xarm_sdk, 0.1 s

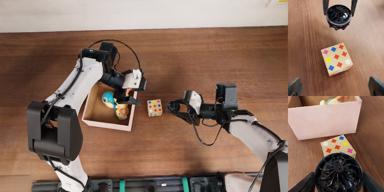R 282 -106 108, 29 85 -43, 94 -33 -2, 50. L 328 33 143, -21 -72 -66, -97 25 3, 75. Camera 67 27 788, 37 -1 -93, -4 -100 0
right.set_servo_cartesian([281.7, -106.2, 107.8, -177.4, -64.3, 68.3])
right.set_gripper_position(460)
left.set_servo_cartesian([328.0, 33.3, 143.1, 177.5, -48.8, -102.5])
left.set_gripper_position(683)

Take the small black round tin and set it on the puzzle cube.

right.set_servo_cartesian([282.0, -106.4, 107.6, -177.5, -64.4, 68.4])
right.set_gripper_position(422)
left.set_servo_cartesian([329.2, 32.4, 150.3, 178.7, -49.3, -103.5])
left.set_gripper_position(691)
